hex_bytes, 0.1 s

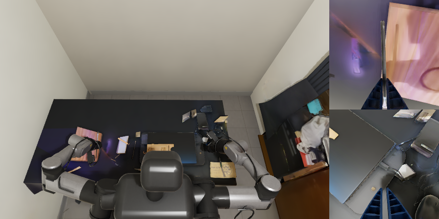R 296 1244 462, -35 85 40, 76 0 65, 6. L -492 1325 481, -1 97 26, -99 2 -11, 5. Camera 1402, 0 86 51, 100 0 0

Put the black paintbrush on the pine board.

800800800800800800F0A87888486280F80D897FFF
